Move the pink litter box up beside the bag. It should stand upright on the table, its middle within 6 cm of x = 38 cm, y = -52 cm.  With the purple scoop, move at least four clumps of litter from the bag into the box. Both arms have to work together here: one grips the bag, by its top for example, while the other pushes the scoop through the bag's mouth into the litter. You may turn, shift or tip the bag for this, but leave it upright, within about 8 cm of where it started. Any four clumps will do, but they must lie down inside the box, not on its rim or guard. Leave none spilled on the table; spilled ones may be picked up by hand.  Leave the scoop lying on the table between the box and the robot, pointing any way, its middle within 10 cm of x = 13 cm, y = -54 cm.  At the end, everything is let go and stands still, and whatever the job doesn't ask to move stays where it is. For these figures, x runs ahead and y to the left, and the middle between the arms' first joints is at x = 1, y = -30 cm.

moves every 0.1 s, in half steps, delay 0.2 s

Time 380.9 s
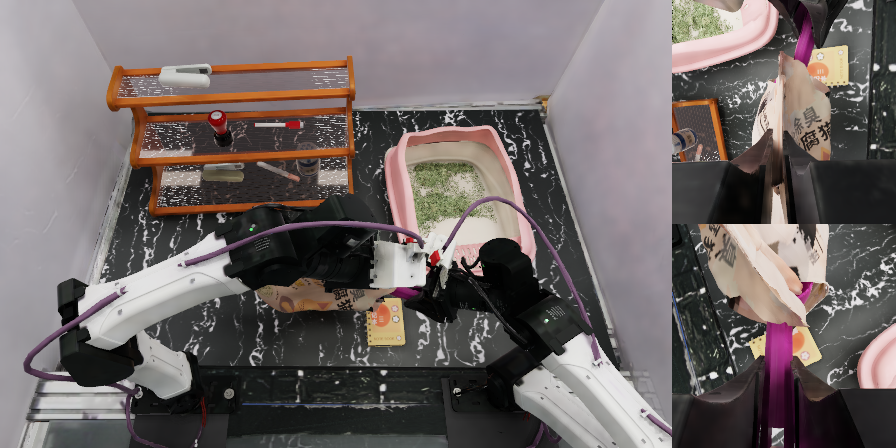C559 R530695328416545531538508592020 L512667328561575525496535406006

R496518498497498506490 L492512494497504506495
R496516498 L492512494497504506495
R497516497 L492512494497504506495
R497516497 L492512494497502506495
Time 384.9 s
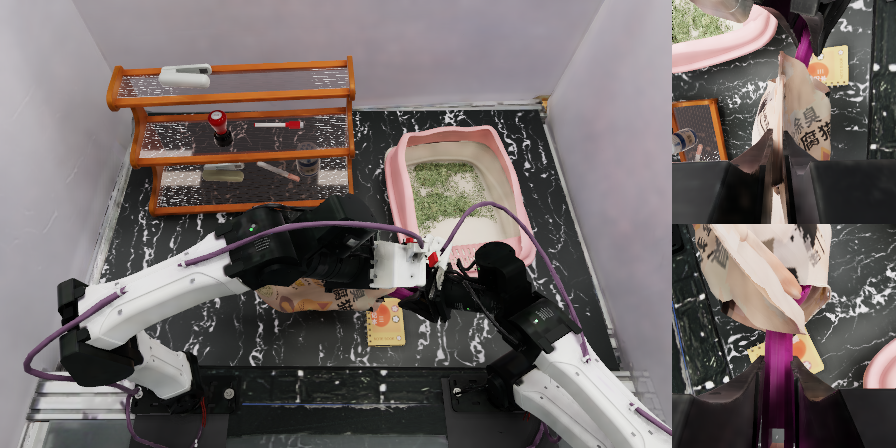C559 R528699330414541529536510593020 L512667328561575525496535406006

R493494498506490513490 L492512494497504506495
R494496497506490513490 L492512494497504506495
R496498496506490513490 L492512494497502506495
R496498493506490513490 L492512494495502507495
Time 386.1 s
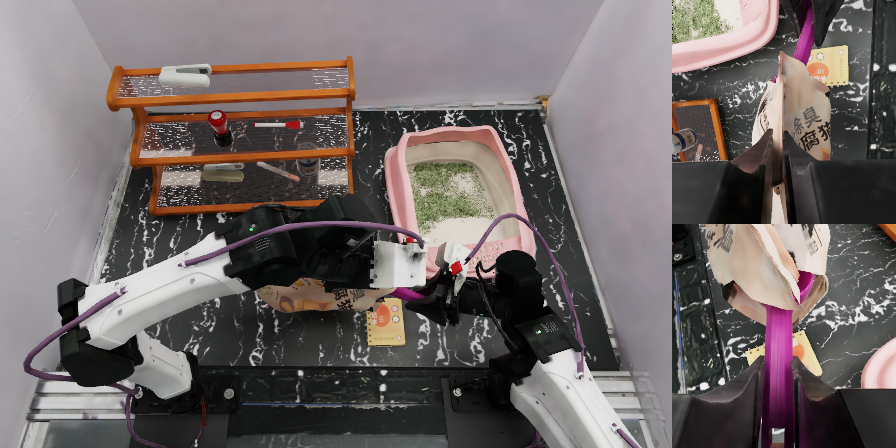C559 R532700329408528528531510594020 L512667328561575525496535406006

R521506476501490504490 L492512494497504506495
R518504481501492504490 L492512494497504506495
R515502484501494504490 L492512494497502506495
R515498487501496504490 L492512494497502506495
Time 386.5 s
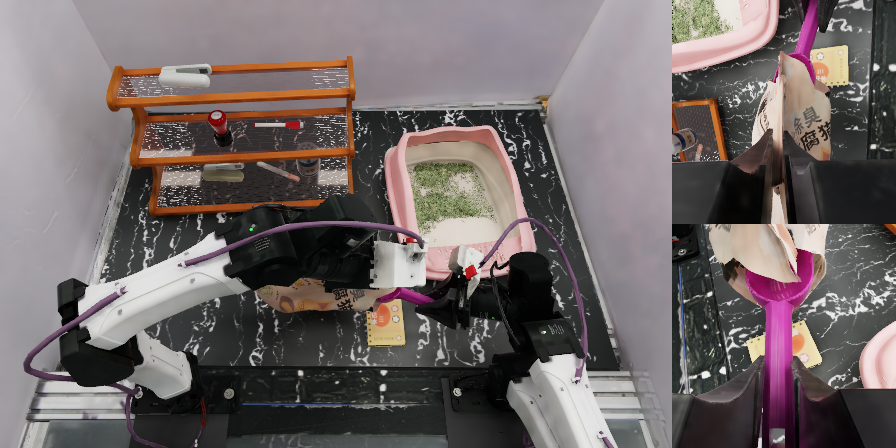C559 R536701328407526527531511595020 L512667328561575525496535406006

R515496489501496504490 L492512494497502506495
R512494492 L492512494497504506495
R506492492501496504490 L492512494497504506495
R502486493503496503490 L492512494497504506495
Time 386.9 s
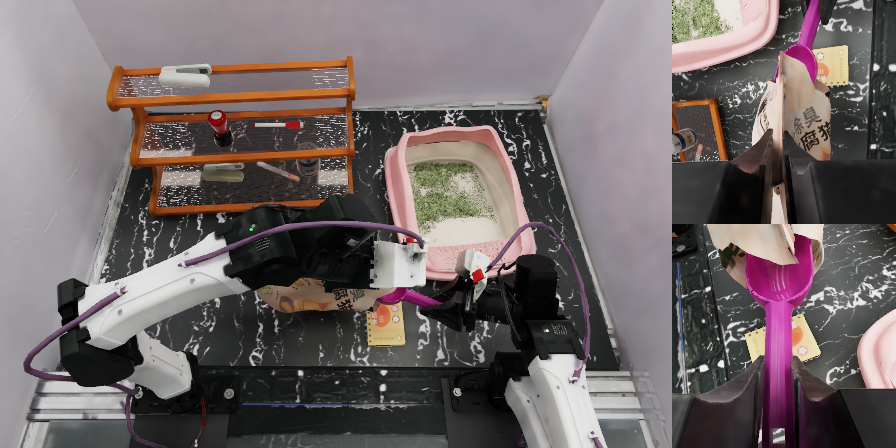C559 R539703328407525528531511594020 L512667328561575525496535406006

R498480491504494504490 L492512494497502506495
R498480491504494504490 L492512494495502507495
R498480491503494506490 L492512494497504506495
R496482493503496506490 L492512494497504506495
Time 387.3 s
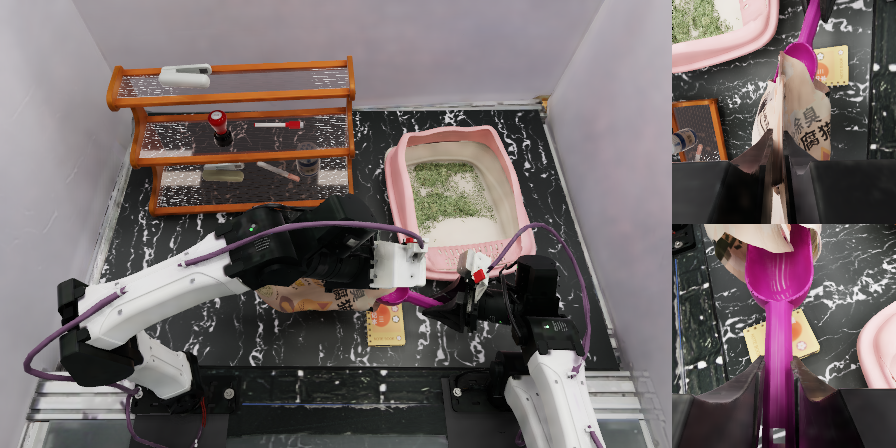C559 R540704328408526528532511594020 L512667328561575525496535406006

R496486493 L492512494497504506495
R497492494 L492512494497502506495
R497494497 L490512492495502507495
L492512494497502506495
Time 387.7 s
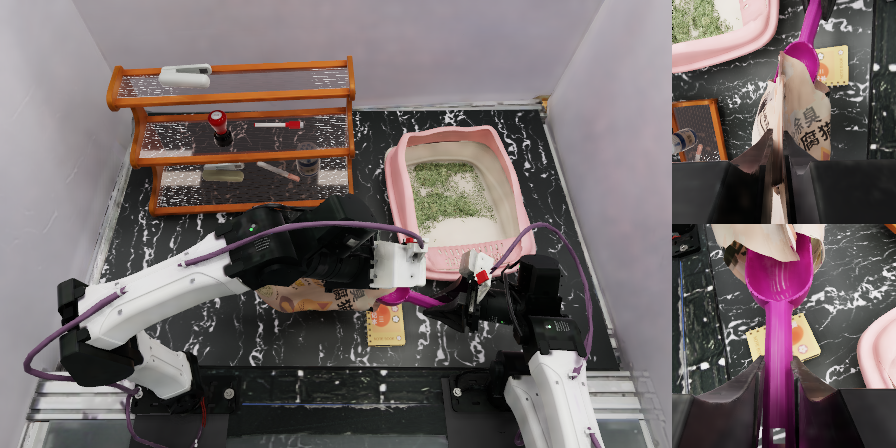C559 R539702327407524527530510595020 L512667328561575525496535406006

L492512494497504506495
L492512494497504506495
R500494500 L492512494497504506495
R500488500499500499490 L492512494497502506495
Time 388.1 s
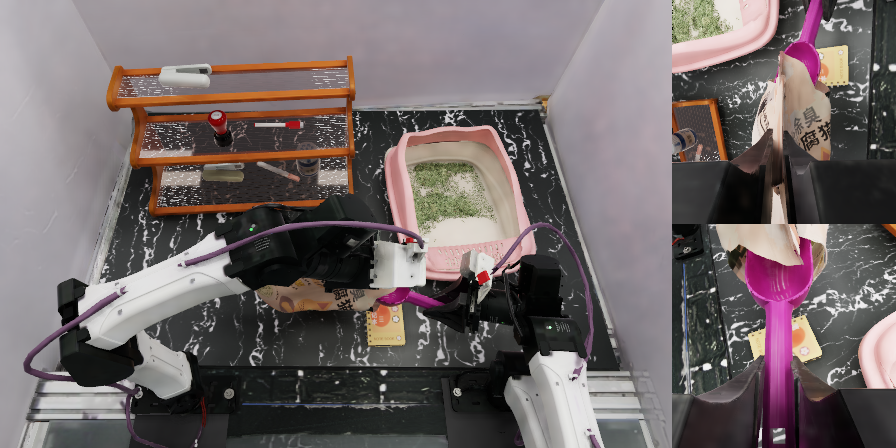C559 R539701327406523526529510595020 L512667328561575525496535406006

R501482501 L492512494497502506495
R501478501 L492512494497502506495
R503474506 L492512494497504506495
R501472507 L492512494497504506495
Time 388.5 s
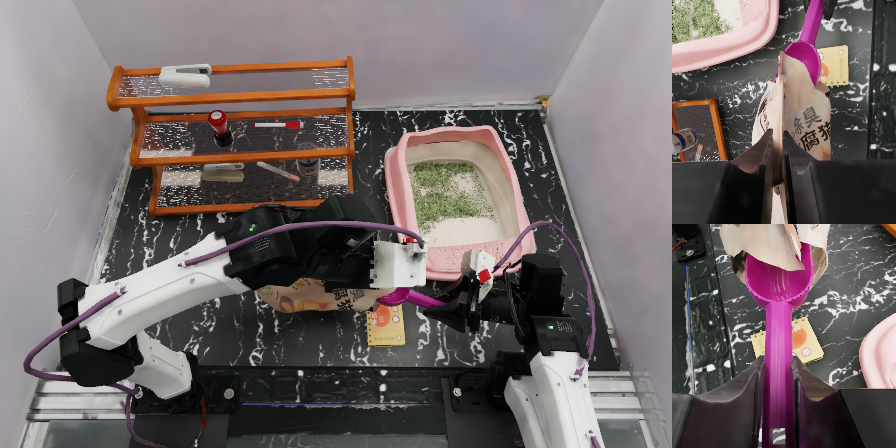C559 R539700326406523526529512595020 L512667328561575525496535406006

R502472509 L492512494497504506495
R502472509507500499490 L492512494497502506495
R504476510507500499490 L492512494497502506495
R502480509507500499490 L492512494497502506495
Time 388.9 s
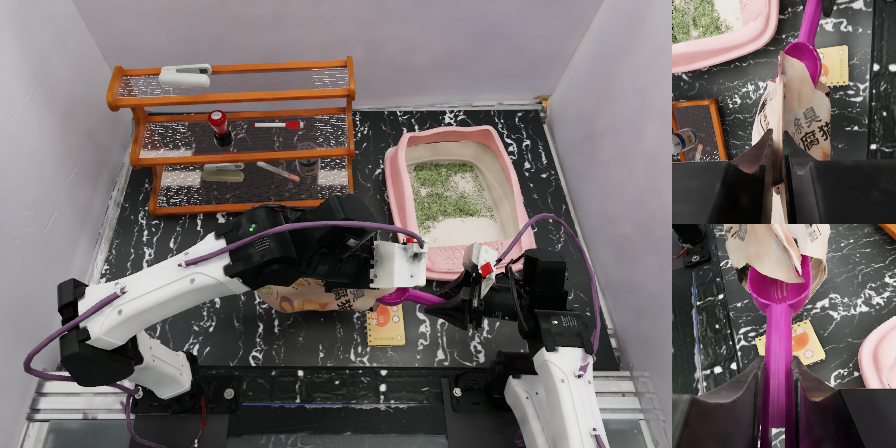C559 R539696326406524526530513595020 L512667328561575525496535406006

R502486509 L492512494497504506495
R501492507 L492512494497504506495
R500494506 L492512494497504506495
R500496506 L492512494495502507495
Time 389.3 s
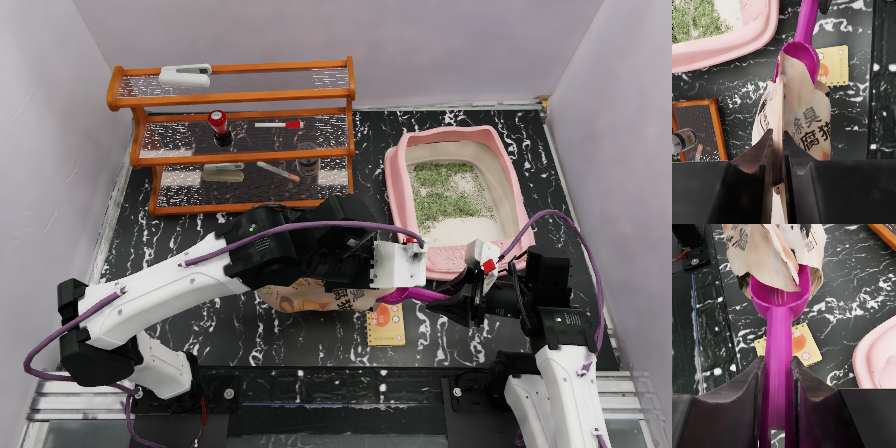C559 R540694327407524527530512595020 L512667328561575525496535406006

R500496506 L492512494495502507495
R500496506 L492512494497502506495
R500496506 L492512494497504506495
R501496504 L492512494497504506495
R501496504 L492512494497504506495
R501496504 L492512494497502506495
L492512494497502506495
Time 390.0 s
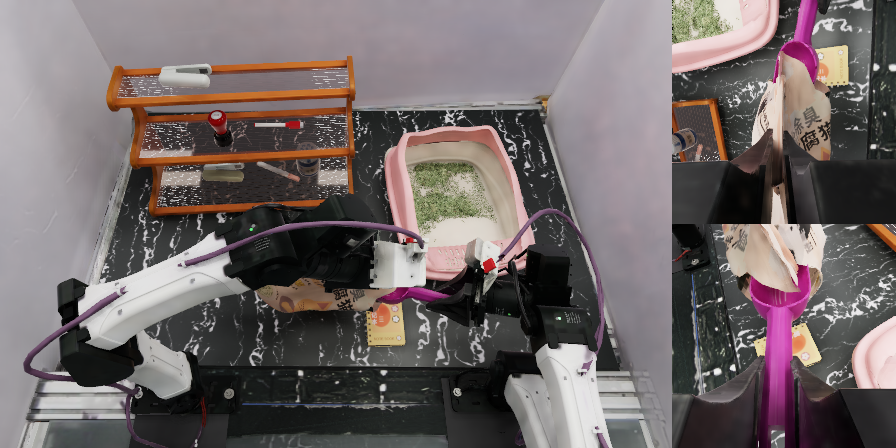C559 R540694327407524526530512595020 L512667328561575525496535406006

L492512494497502506495
L492512494497504506495
R503504494499502499490 L492512494497504506495
R506512489497506497490 L492512494497504506495
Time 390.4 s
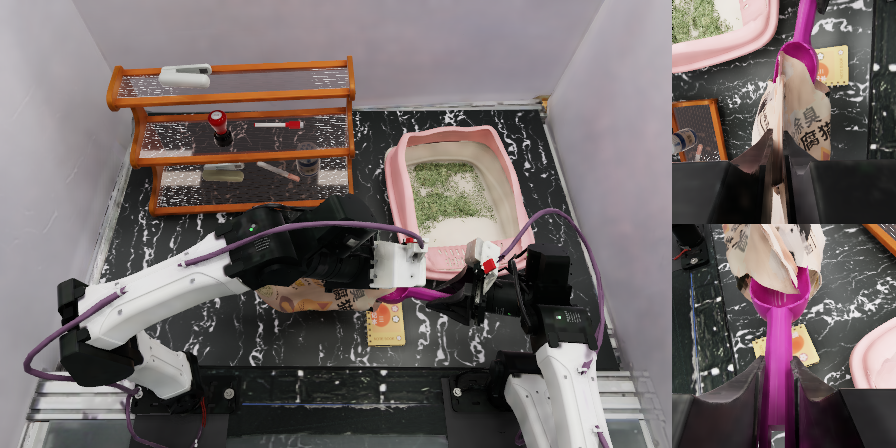C559 R540693327407524526529511595020 L512667328561575525496535406006

R508518485493508495490 L492512494497502506495
R511524482492512494490 L492512494497502506495
R511524482486514488490 L490512492495504507495
R511524482484516482490 L492512494497504506495
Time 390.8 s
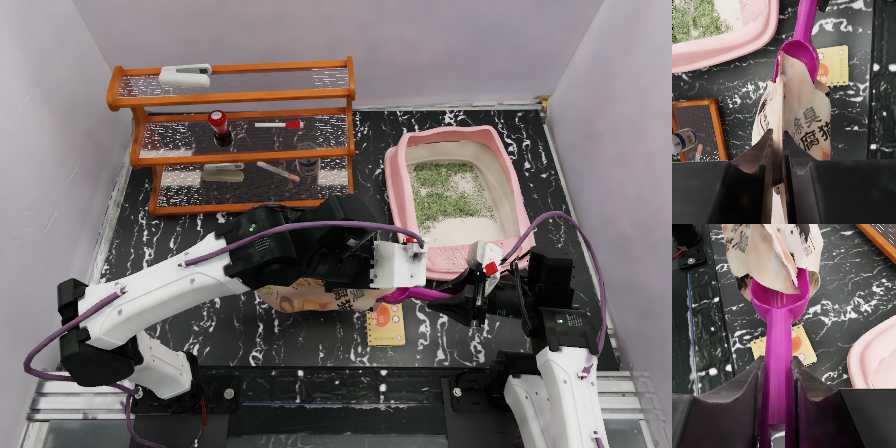C559 R540693327407523528531508595020 L512667328561575525496535406006

R511524482481518476490 L492512494497504506495
R512522484479520473490 L492512494497502506495
R513522485476524473490 L492512494497502506495
R516524488476526473490 L492512494497502506495
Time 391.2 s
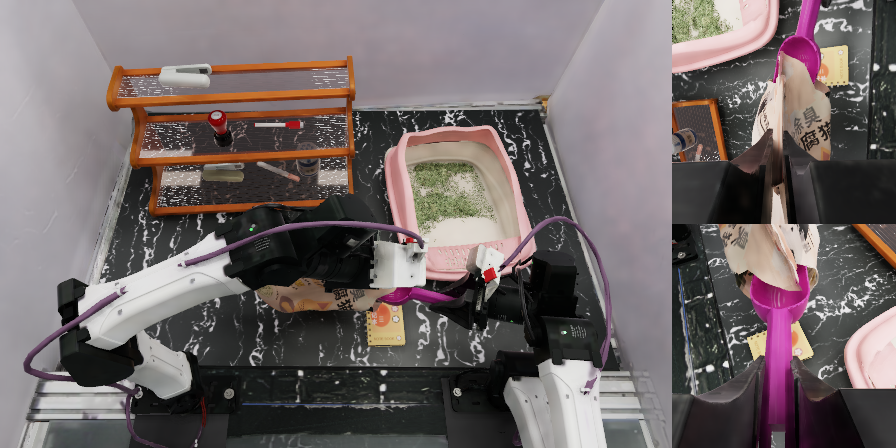C559 R541692326409528532534503594020 L512667328561575525496535406006

R516526488476528473490 L492512494497504506495
R516524491479530473490 L492512494497504506495
R514524495480530475490 L492512494497504506495
R513522502481530476490 L492512494497502506495
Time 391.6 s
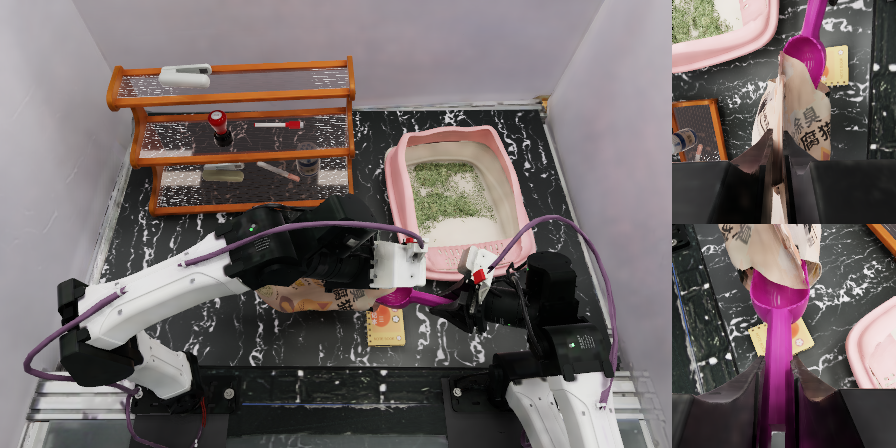C559 R540690323414537535538502593020 L512667328561575525496535406006

R512520508483530478490 L492512494497502506495
R509518510485530478490 L492512494497502506495
R508518512487526480490 L492512494497504506495
R507518510488524484490 L492512494497504506495
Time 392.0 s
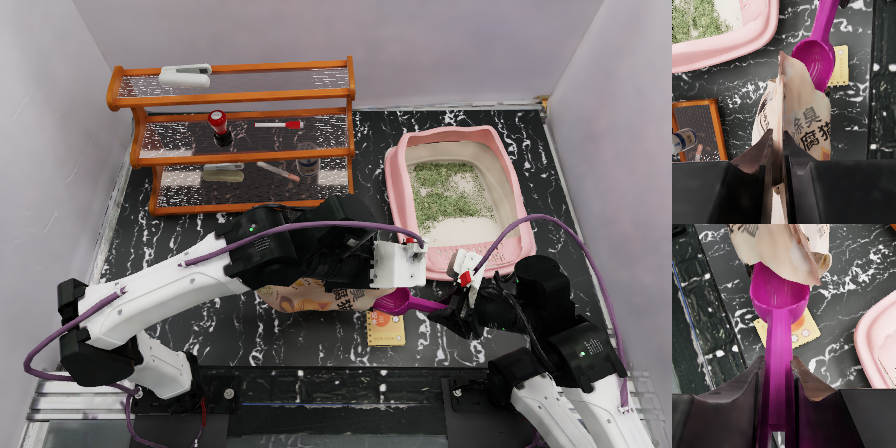C559 R539690321418545535541502591020 L512667328561575525496535406006

R505518509489520485490 L492512494497502506495
R507518507489518488490 L492512494497502506495
R507514507492516491490 L492512494497502506495
R510516508492514494490 L492512494497502506495
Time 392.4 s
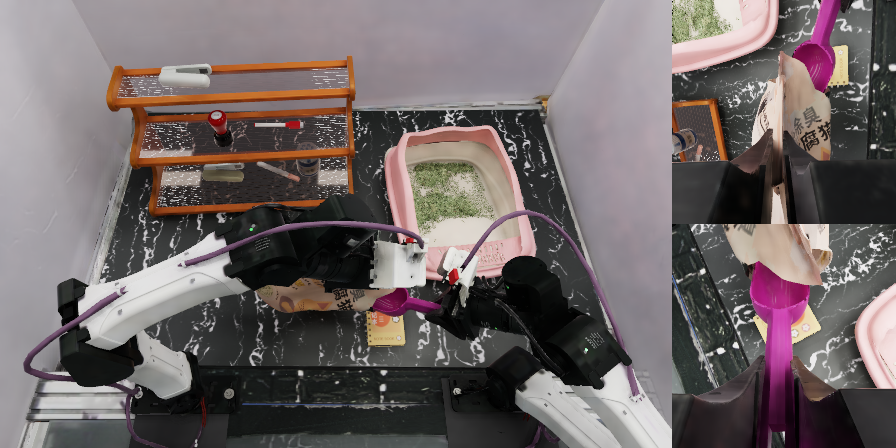C559 R538690321422551537544501590020 L512667328561575525495535406006

R511518506495514494490 L492512494497502506495
R511516506495512494490 L492512494497502506495
R511516506495512494490 L492512494497502506495
R510516505495510494490 L492512494497502506495
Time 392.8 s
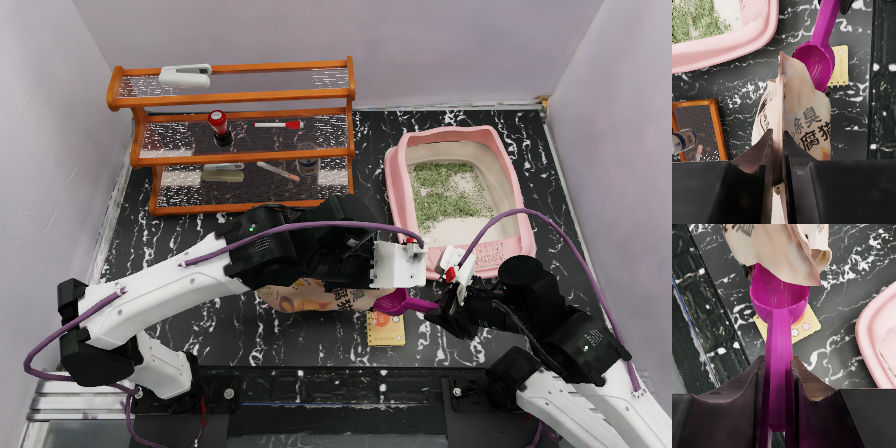C559 R538690321423552537545502589020 L512667328561575525495535406006

R508514503496508496490 L492512494497502506495
R506514500496504496490 L492512494497502506495
R504512499 L492512494497502506495
R503510497 L492512494497502506495
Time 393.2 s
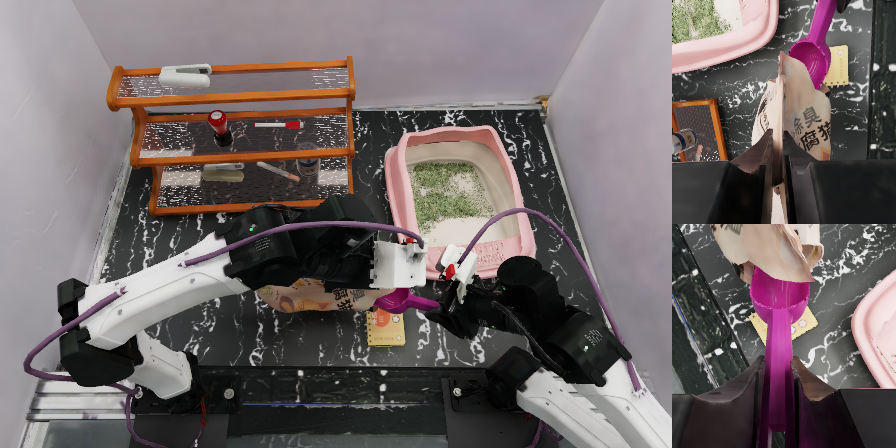C559 R539691322426553540549502587020 L512667328561575525495535406006

R501508499 L492512494497502506495
R500508497 L492512494497502506495
R499506499 L492512494497502506495
R499506499 L492512494497502506495
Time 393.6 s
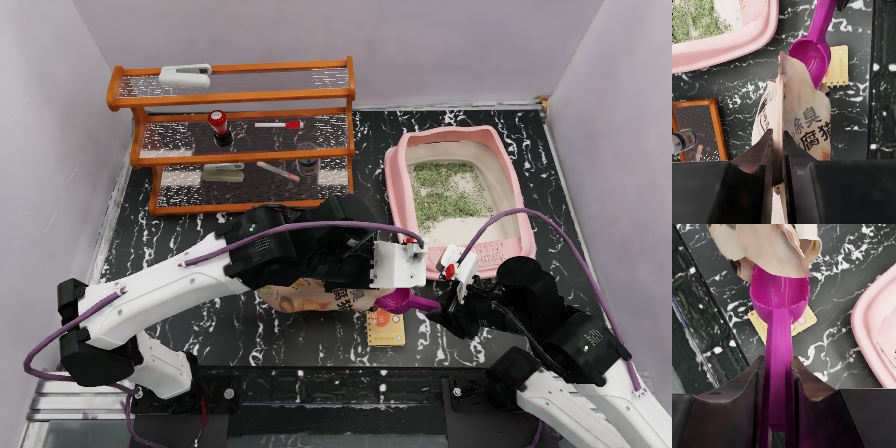C559 R539691322427554540550503587020 L512667328561575525495535406006

L492512494497502506495
L492512494497502506495
L492512494497502506495
L492512494497502506495
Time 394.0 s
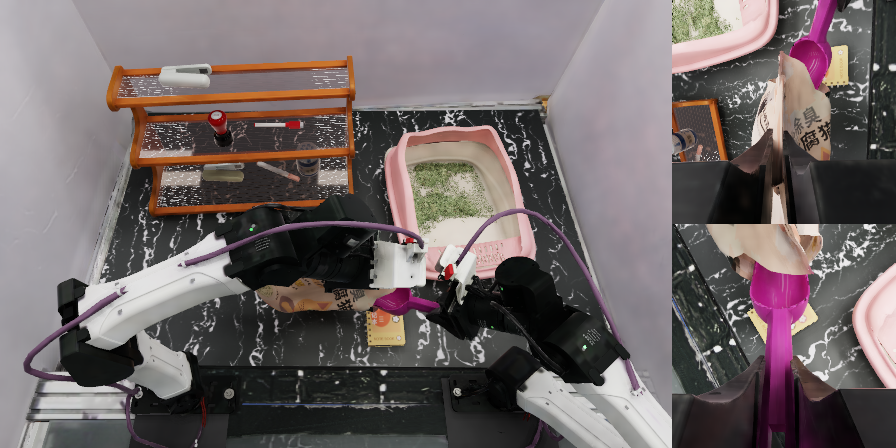C559 R539692321427555540550503587020 L512667328561575525495535406006

L492512494497502506495
R490496507501500501490 L492512494497502506495
R481494512503500503490 L492512494497502506495
R474496516 L492512494497502506495
R471496518504502504490 L492512494497502506495
R475496517504504504490 L492512494497502506495
R478498515501504504490 L492512494497502506495
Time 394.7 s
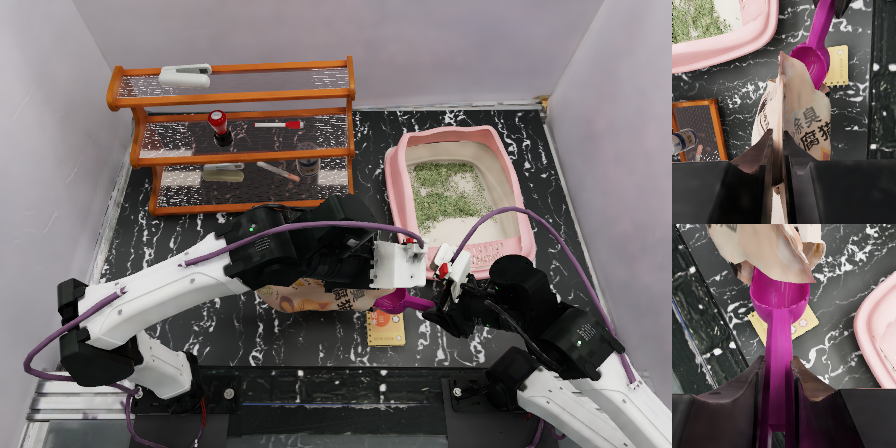C559 R537692322426555539548503587020 L512667328561575525495535406006

R480496513 L492512494497502506495
R480496513 L492512494497502506495
R481498512 L492512494497502506495
R481500512504502504490 L492512494497502506495
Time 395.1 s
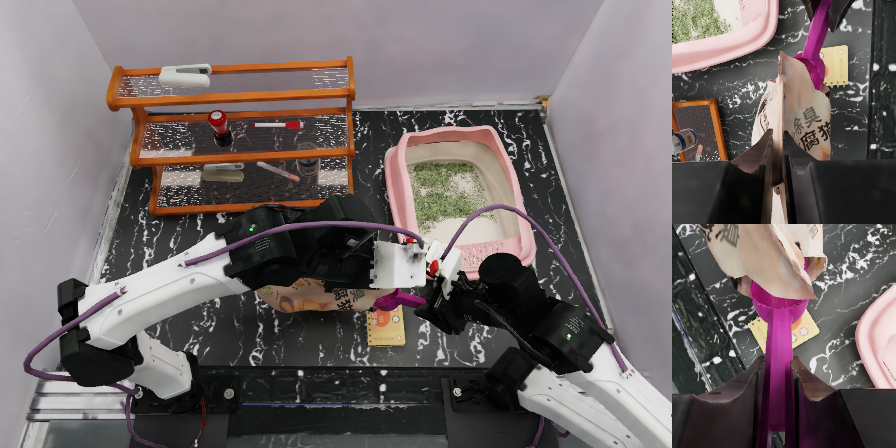C559 R534693324426555539548503587020 L512667328561575525495535406006

R484502509 L492512494497502506495
R485504508501500504490 L492512494497502506495
R490502507 L492512494497502506495
R491500505 L492512494497502506495
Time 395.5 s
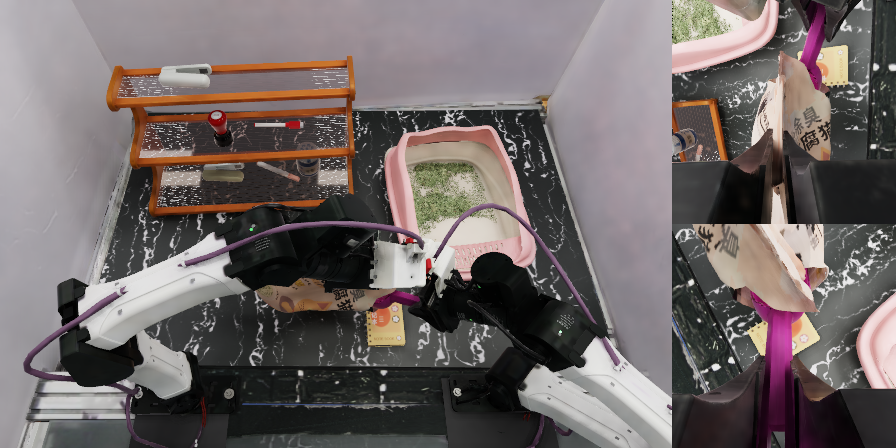C559 R532693325426554540548502588020 L512667328561575525495535406006

R491500505 L492512494497502506495
R491502502 L492512494497502506495
R493500504 L492512494497502506495
R493500504 L492512494497502506495
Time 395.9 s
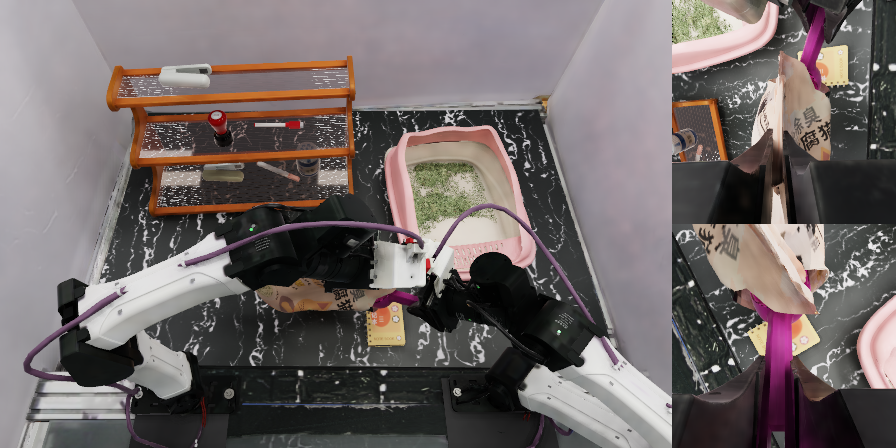C559 R531693325426554539548502588020 L512667328561575525495535406006

R493500504 L492512494497502506495
R493500504 L492512494497502506495
R493502501498496504490 L493512498495502507495
R494502500497494506490 L496512501494500508495
R496502501494492508490 L500512506492500510495
R497502503495492510490 L505512509491500511495
R497504503497490511490 L508512509491500511495
R498504504498488510490 L507510510490500509495
R498504504499488511490 L505510512490500509495
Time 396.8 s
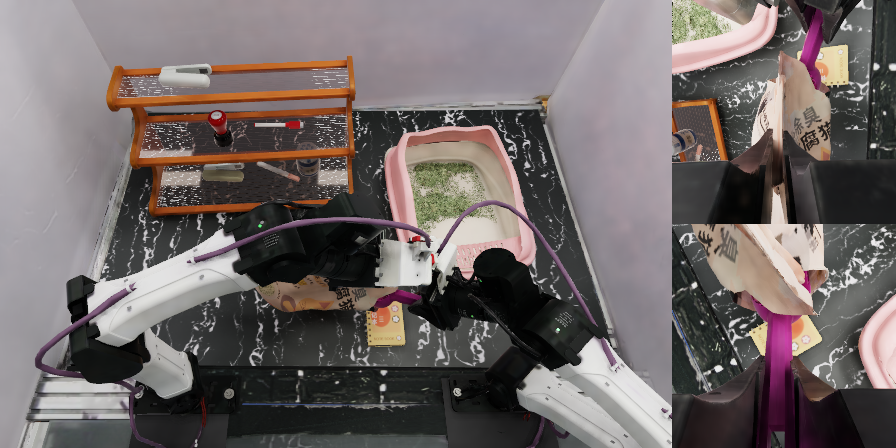C559 R532694326424553538548507587020 L514667329559577524495534406006

R498502504499488511490 L508508512488500508495
R498502504499488511490 L508508515488500508495
R498502504499488511490 L509508513490500507495
R498500504499488511490 L508506512490500507495
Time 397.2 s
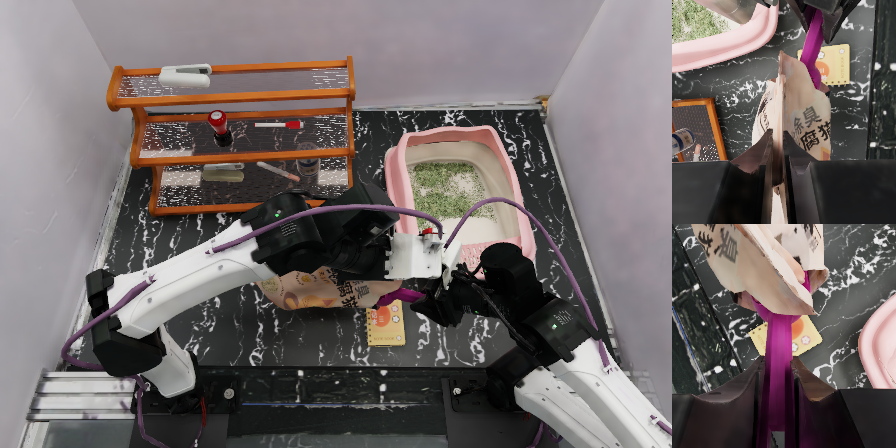C559 R533696327422551536548511587020 L516668331556580523494531405006

R497500503499488511490 L508506512488502505495
R496498501502488509490 L505504509490502504495
R496498501502490509490 L504504510491502502495
R498498504502492509490 L505502509491502502495
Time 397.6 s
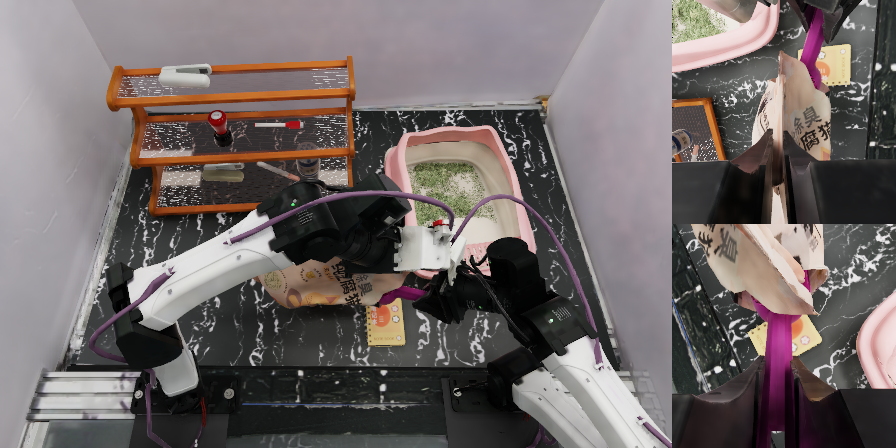C559 R535697329420549534547516587020 L518669333553582521494528404006

R498500504501492507490 L508502509491500502495
R497498503503492506490 L505502506493502501495
R496496501504492504490
R494494500506492503490
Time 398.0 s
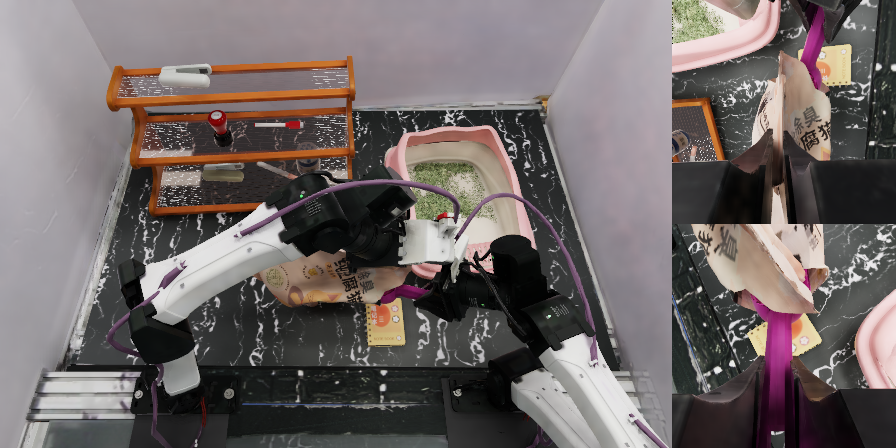C559 R535698330419548533546519587020 L519669335551584519494525403006

R494494500506494503490
R493494498506494503490
R493494498506494503490
R494494500506494503490
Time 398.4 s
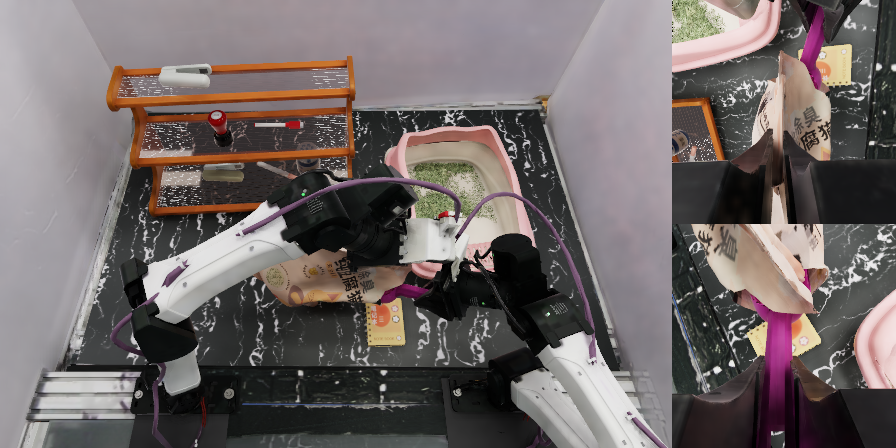C559 R535698330418548532545519587020 L519669335551584519494525403006

R494494500506494503490
R494492500506494503490
R494492500505494506490
R494490500505492506490
R494490500507492507490
R493488501507492507490
R493488501507492507490
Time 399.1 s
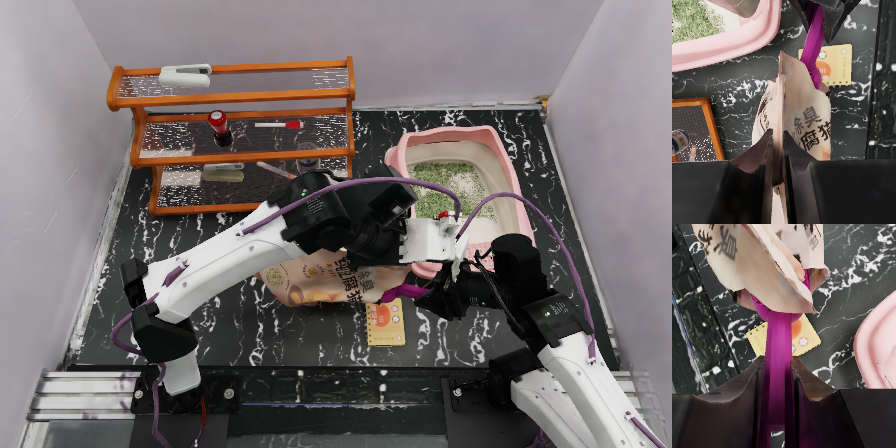C559 R535698330418547532545519587020 L519669335551584519494525403006

R493488501507492507490
R491488502507492507490
R493488501507492507490
R491488502507492507490
